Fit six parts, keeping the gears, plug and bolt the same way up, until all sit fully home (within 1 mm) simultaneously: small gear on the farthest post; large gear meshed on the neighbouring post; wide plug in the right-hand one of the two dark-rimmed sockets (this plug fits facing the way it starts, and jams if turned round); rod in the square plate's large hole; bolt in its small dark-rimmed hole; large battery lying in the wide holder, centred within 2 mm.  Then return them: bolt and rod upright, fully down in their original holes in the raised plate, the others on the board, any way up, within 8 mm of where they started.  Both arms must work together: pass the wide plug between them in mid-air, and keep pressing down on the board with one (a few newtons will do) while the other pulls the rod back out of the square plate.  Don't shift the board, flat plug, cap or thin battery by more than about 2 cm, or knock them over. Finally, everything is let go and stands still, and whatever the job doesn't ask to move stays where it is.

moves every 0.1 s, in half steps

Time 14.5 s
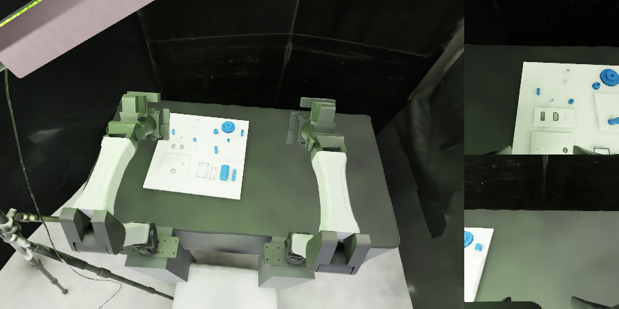C559 R565680373505566575600501493073 L441684380506569572600499492074

R477514511498496500463
R453528522498494500463
R432542533496490500476
R426560540494492500500
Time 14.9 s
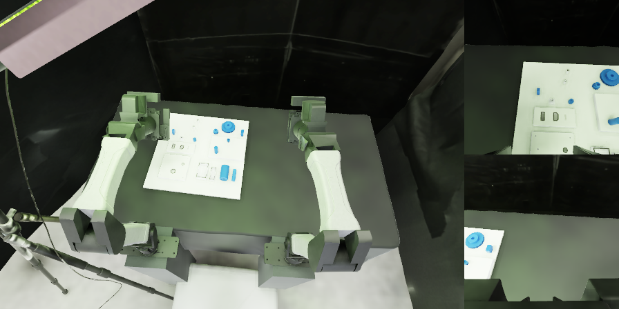C559 R557679376500564577600500500033 L441684380506569572600499492074

R436574537490496501508
R438580533488498501500
R437582531488498501500
R437580529488498499500
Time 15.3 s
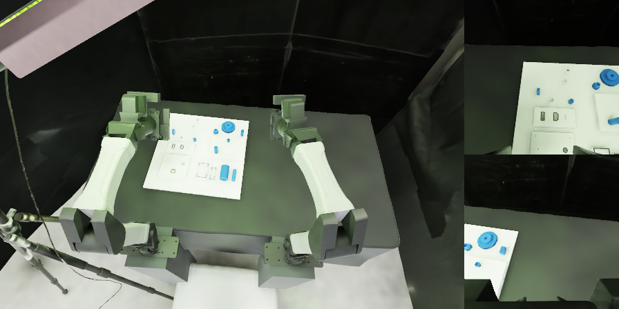C559 R545686382496565576600500505036 L441684380506569572600499492074

R435582529488496499500
R435584529488496499500
R437580529488496499500
R435578529490496499500
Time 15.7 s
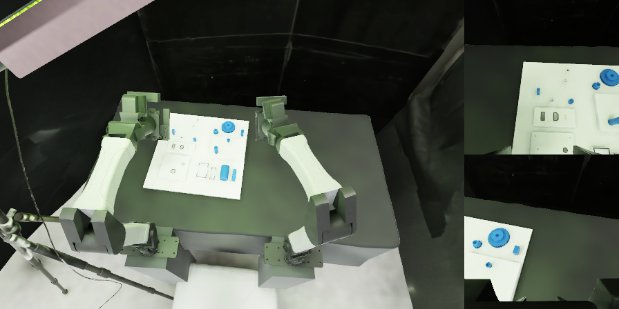C559 R534695387493568573599500510036 L441684380506569572600499492074

R433572531492496498500
R434562535494496500500
R432554539496496500500
R430548544498494502500
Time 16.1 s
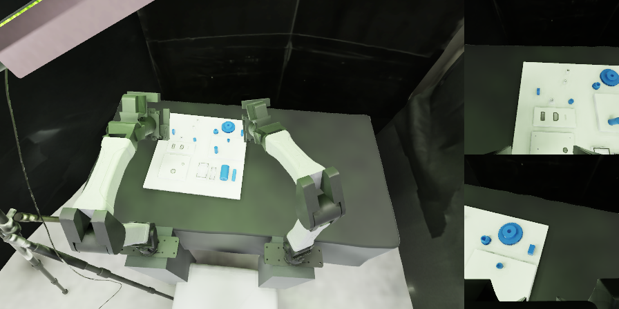C559 R524704391490571570599499515036 L441684380506569572600499492074

R430544542498494502500
R426544540496494500500
R424540538496494500500
R439534529496496500500
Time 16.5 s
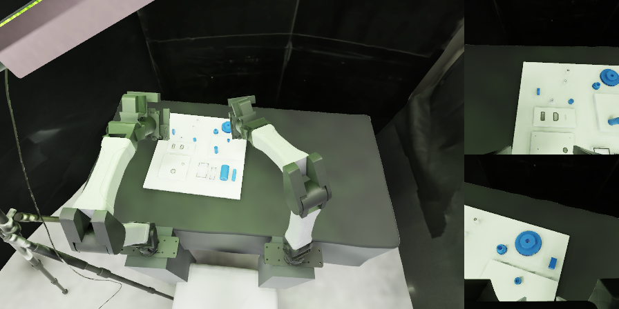C559 R512708398486570570598500520036 L441684380506569572600499492074

R447530525496496500500
R455526520494498498500
R457526520494498498500
R470532507490498497500
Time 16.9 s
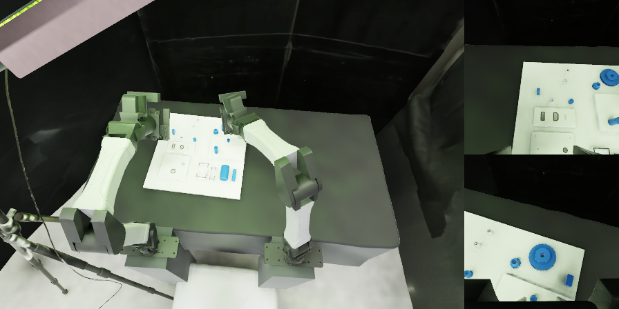C559 R504706403482568571597501523036 L441684380506569572600499492074

R484548495488498495500
R496558490486500495500
R497564488486500495500
R495566488488500495500
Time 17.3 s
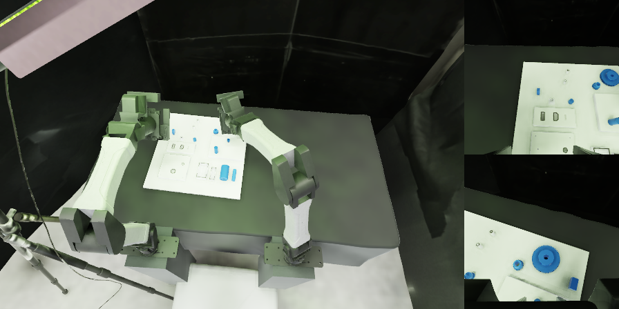C559 R503708403482569571597501524036 L441684380506569572600499492074

R494564490488500495500
R492566490490500495500
R494568490490500495500
R495564488490500497500
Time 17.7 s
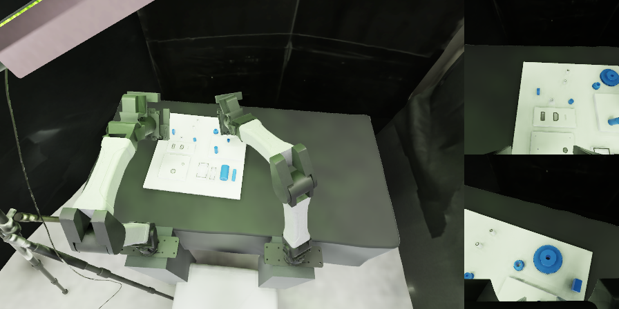C559 R502710404482569570597501524036 L441684380506569572600499492074

R497560488490500497500
R501558484488500495500
R503562482486500495500
R503562482486500495500
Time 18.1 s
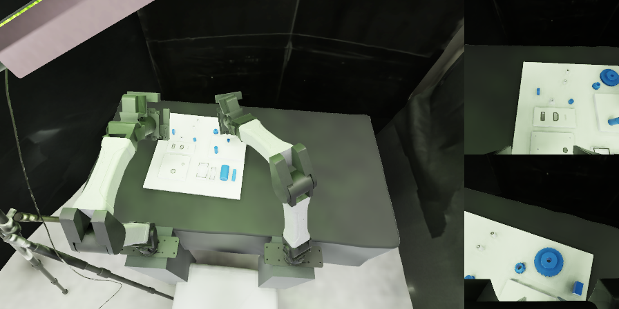C559 R502710405482568571597501524036 L441684380506569572600499492074

R503562480486500495500
R503556480488500495500
R501538484490500497500
R498512494
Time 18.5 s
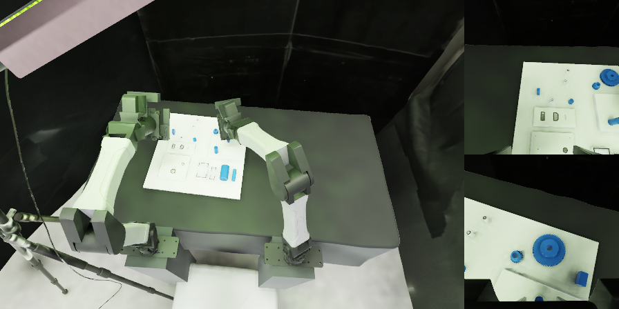C559 R502718402484573567597500524036 L441684380506569572600499492074

R498496500
R500492500
R500492500
R500492500
R500492500
R500492500
R500492502
R500492500
R500492502
R500492502
R500504502494492496500
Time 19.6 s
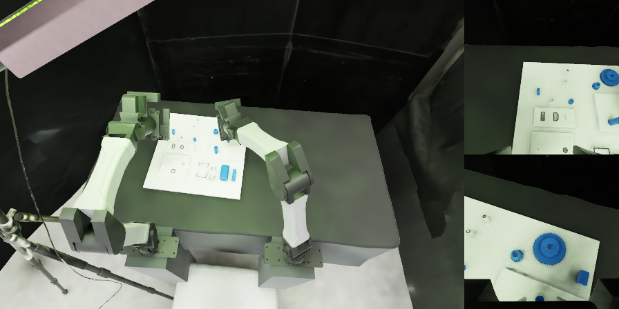C559 R502719402484573566597500524036 L441684380506569572600499492074

R500516502486484495500
R500526504484480493500
R500542500482478493500
R508552494480482491500
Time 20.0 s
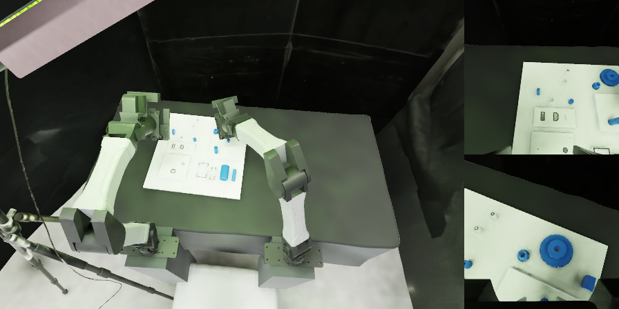C559 R500719402480577561595500531036 L441684380506569572600499492074

R512546493484486493500
R508536500490490495500
R506528504494492496500
R504528506496494498500
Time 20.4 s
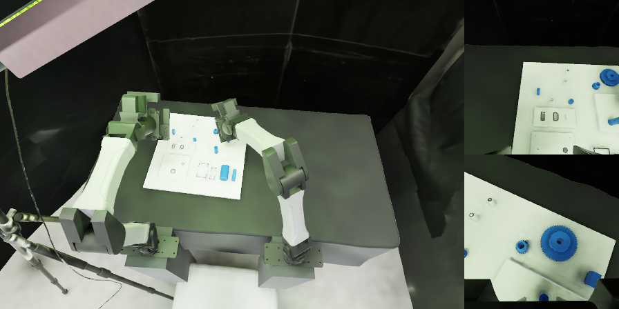C559 R501723401480580556594500534036 L441684380506569572600499492074

R504530506
R504526508
R506524508
R506522508
R506522508
R506522510
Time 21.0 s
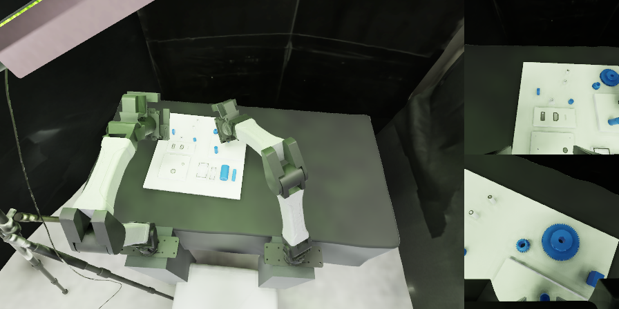C559 R501724401479581555594500535036 L441684380506569572600499492074

R506522508
R504518508
R500508508
R498502506
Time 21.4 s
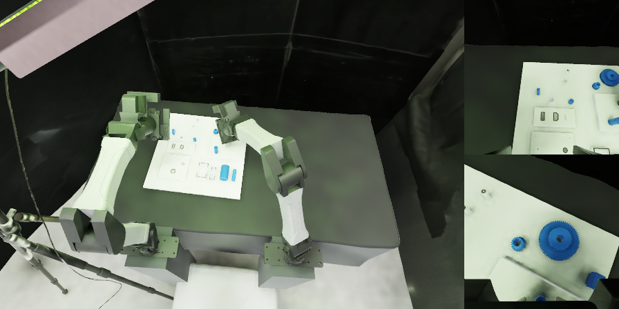C559 R502727401480582554593500536036 L441684380506569572600499492074

R496498504
hold
hold
hold
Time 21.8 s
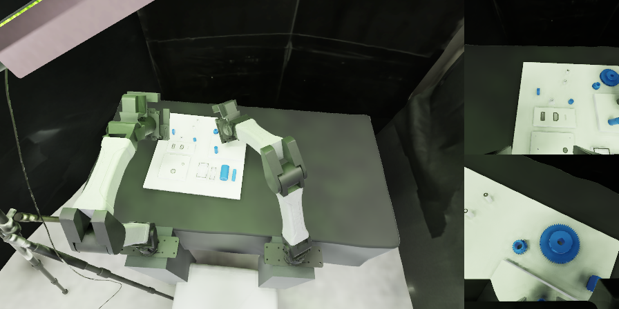C559 R501727402479581555593500536036 L441684380506569572600499492074

hold
hold
hold
R500502496
R496504494
R498504494
R498502494
R500504496
R498504496
R498504494
R498504494
R500504496
R502502498
R502502498
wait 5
R500500500500500500464 L478494493494500500500
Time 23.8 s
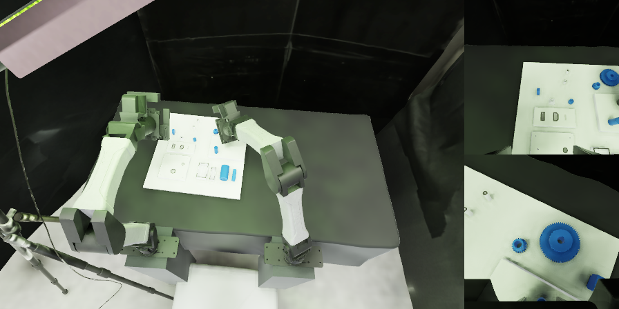C559 R502727402479581555593500536029 L441684380506569572600499492074

R500500500500500500464 L455488486488498503500
R500500500500500500478 L435484477482498503500
R500500500500500500491 L422496468472500503500
R500500500500500500491 L424514460464504502500
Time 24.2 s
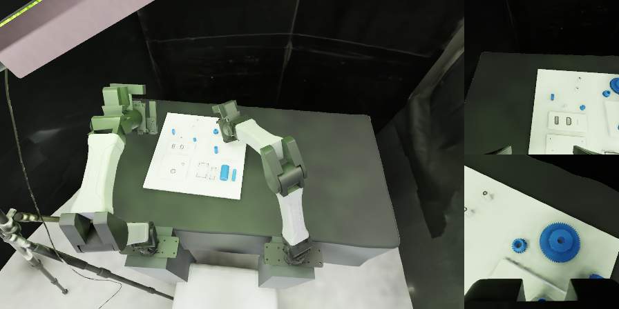C559 R502727402479581555593500536010 L430675380501568573600501497074

R500500500500500500491 L428528454456506502500
R500490500 L433528449456508500500
R498478500 L435524447456508498500
R498470500 L460526456464508496500
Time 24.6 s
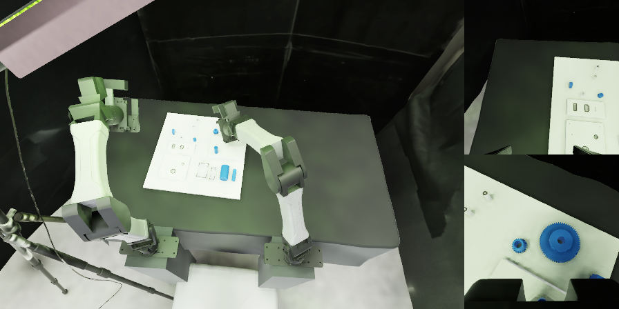C559 R502727402479581555593500536010 L417673377498576565600504498074

R498460500 L486532465472508495500
R498450500 L508538470476510493500
R498442500 L511536477480508493500
R492422494502498500491 L509532482482506493500
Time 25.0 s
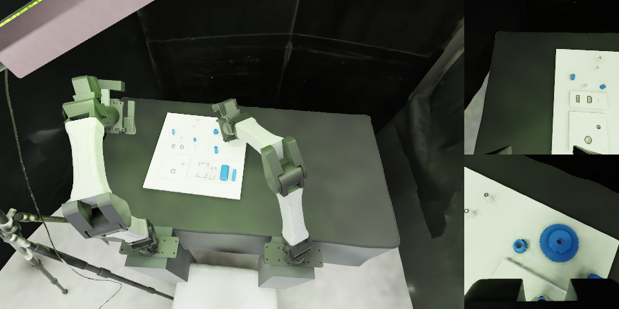C559 R502725402479582554593500536010 L416674374500579561600504495074

R486402491502496500491 L507530486484504493500
R465394478500492500491 L505526488486502495500
R444392465502486500491 L502518492492500496500
R442404459500486500491 L500508496
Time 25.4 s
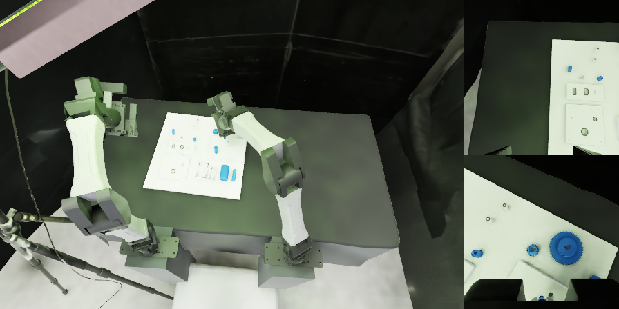C559 R496716400477582553592500540010 L417677372503583556600501494074

R435424447498484498491 L500504498
R435436447498484496491
R435446449498484496491 L498504500
R431460447496484494491
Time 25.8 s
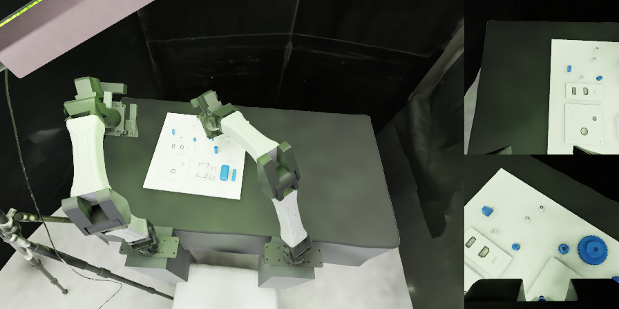C559 R484708393472582550587500549010 L417677372503583556600501494074

R429474449496484494491
R429492449494484492491
R456500460494488492491
R456504462494488490491
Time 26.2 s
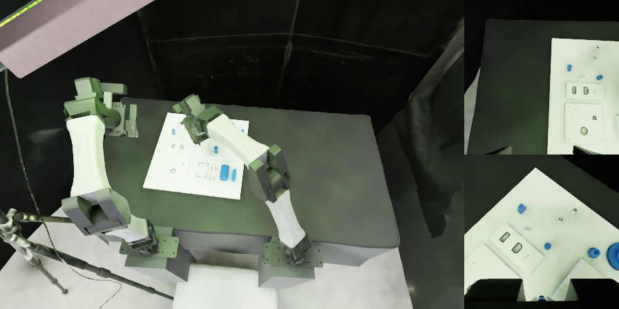C559 R472707385469584545582500557010 L417677372503583555600501494074

R450502460494488492491
R442498463496486494491
R438512457496486494491
R440524455496484494491
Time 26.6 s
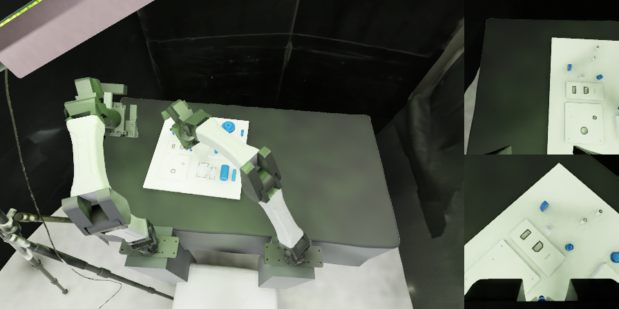C559 R463710380468585541578499563010 L417677372503583555600500494074

R460520470496490494491
R469524478498492496491
R471520485500494498491
R467516486500494500491
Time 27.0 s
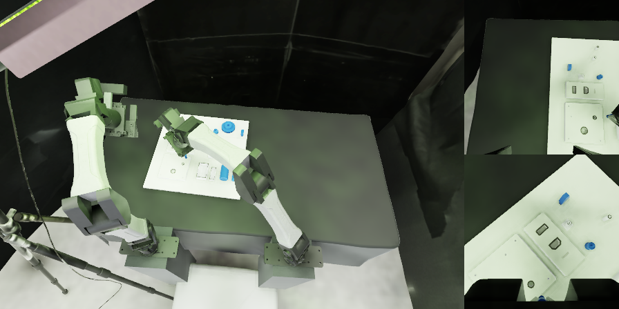C559 R459715376468587537575499566010 L417677372503583555600500494074

R469524490
R474526493
R480520501
R486518503
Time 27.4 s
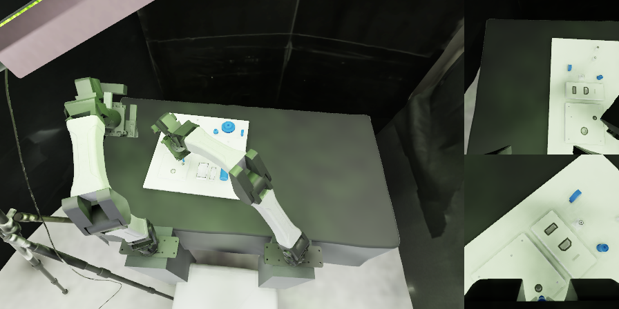C559 R456719374468588536574499568010 L417677372503583555600501494074

R490520502
R490520501
R490520501
R490520501502498500491
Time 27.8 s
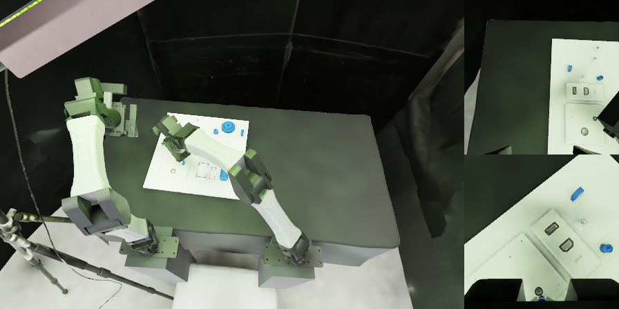C559 R456722374468587536574499567010 L416677372503583556600501494074

R490516499
R490512499
R492510498
R494510496
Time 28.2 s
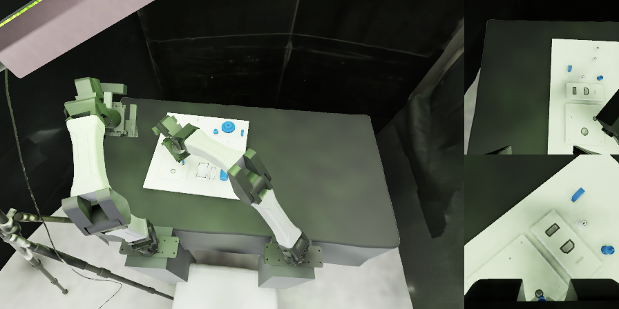C559 R455722375467587537574499567010 L416677372503583556600501494074

R494510496
R494510496
R496508498
R498506498
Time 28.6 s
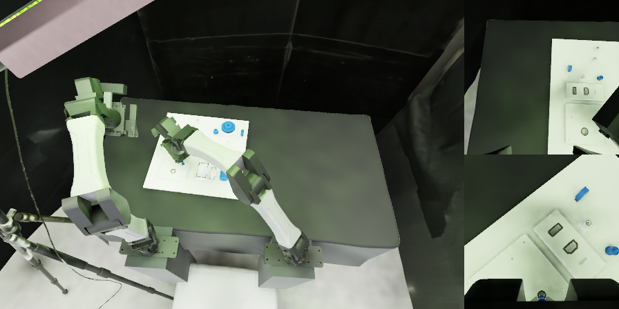C559 R455724374467587536573499568010 L416677372503583556600501494074

hold
hold
R500496502
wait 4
R500502500
R500508500
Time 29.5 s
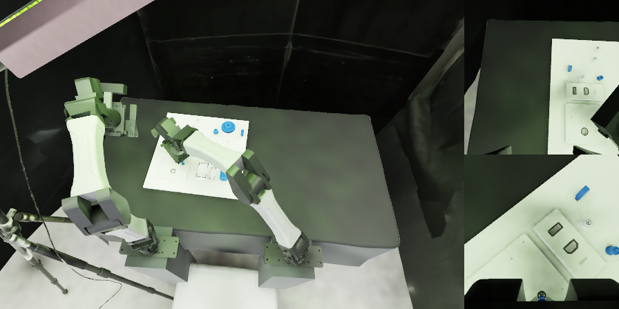C559 R455724374468587537573499568010 L416677372503583556600501494074

R500512500498500498491
R502516498
R502514498
R502508500
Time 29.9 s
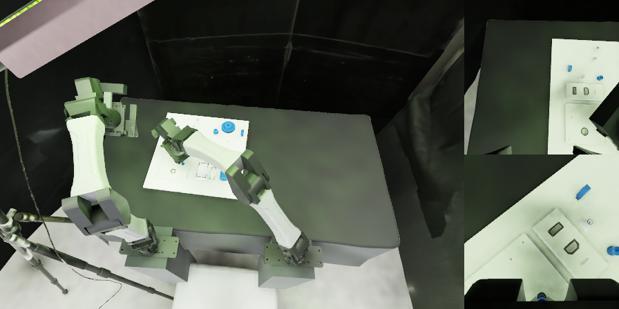C559 R455725374468587537573498568010 L416677372503583556600501494074

R502508498
R502508498
R502508498
R502508498
R500508500498484500491
R500508502498470502491
R498508502496460502491
R496506498494452502491
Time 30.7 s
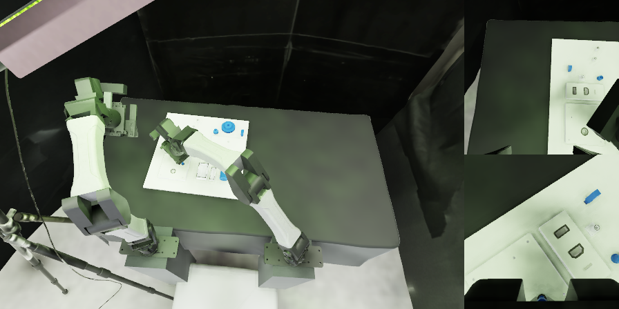C559 R454726374465587533565497576010 L416677372503583556600501494074

R496504500494476502491
R494498502496502502491
R496498502498524502491
R498498504500538500491
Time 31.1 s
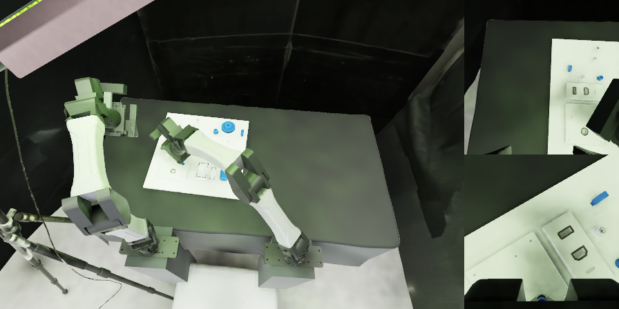C559 R454726374464588532564499577010 L416677372503583556600501494074

R498498508502546500491
R500498508504550498491
R500498508504552498491
R500498508504554500491
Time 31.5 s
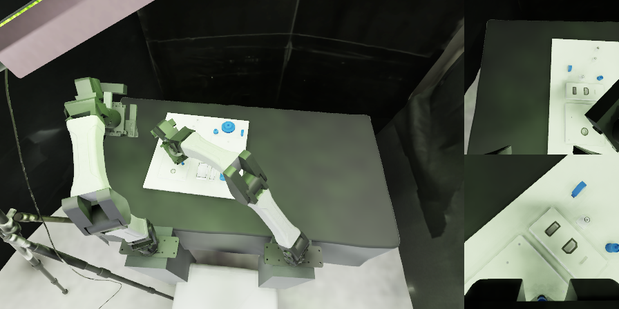C559 R454726375473588540579496561010 L416677372503583556600501494074

R502500506506542504491
R504502504508528510491
R504506502511516511491
R504506504511510515491
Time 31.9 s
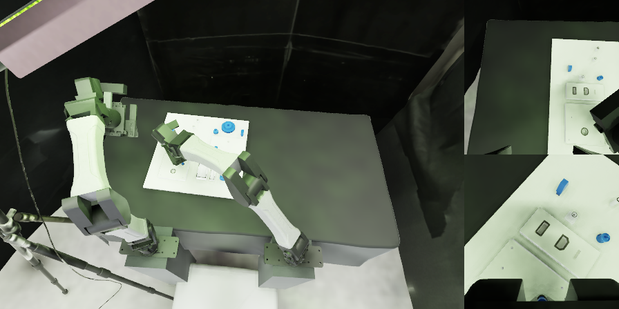C559 R455727375476585547586496551010 L416677372503583556600501494074

R504508504509506514491
R504506502509506514491
R504502504507504512491
R502502504504504508491
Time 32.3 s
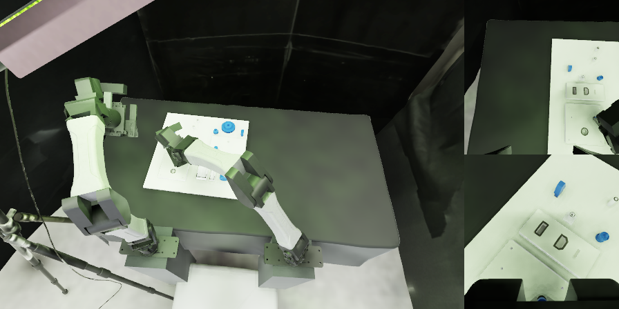C559 R455727374472582551587498550010 L416677372503583556600501494074

R502502504
R502504502
R502502504
R502502504
R502502504
R502502504
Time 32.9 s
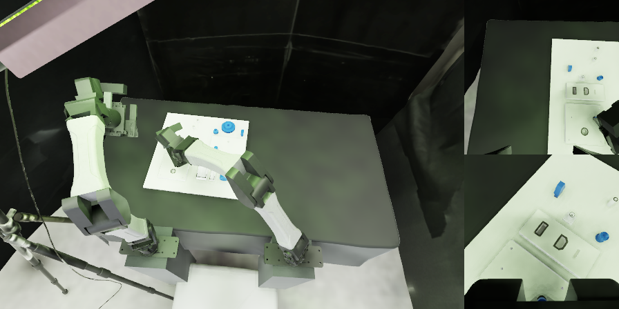C559 R455727374472581551587498550010 L416677372503583556600501494074

R502502502
R502502502
R502502502
R502502502
R502502504
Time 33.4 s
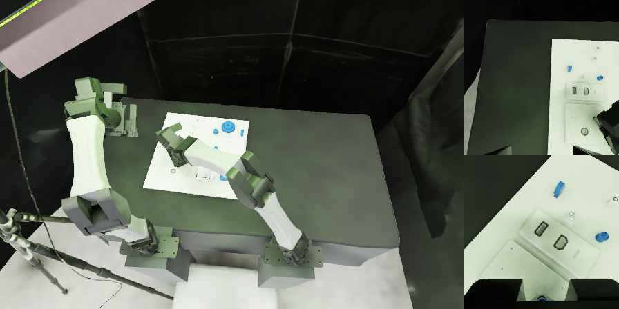C559 R455727374472581551587498550010 L416677372503583556600501494074

R504500504500502502523 L500500500500500500468
R502496502500502502523 L500500500500500500468
R502494502500502502521 L500500498500500500482
R502490502
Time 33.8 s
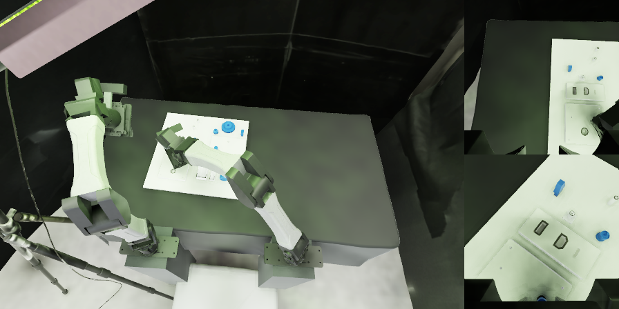C559 R455728374472581551587498550033 L416677372503583556600501494042

R500476504502502506500
R498462506504502508500
R498448506504502510500
R496432508507502512500
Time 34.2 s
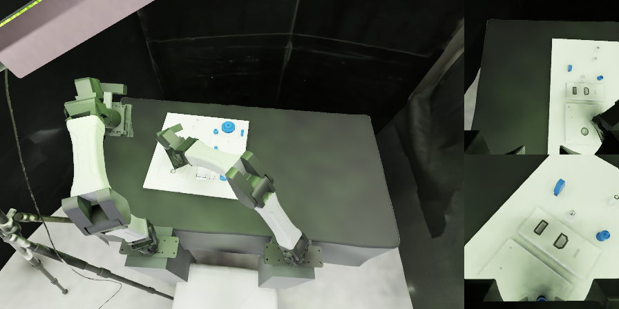C559 R455728374472581551587498550032 L416677372503583556600501494042

R508410506504502506500
R520388501500502500500
R548382504500508500500 L520508505498500500500
R570388506502510504500 L540518508496500500500
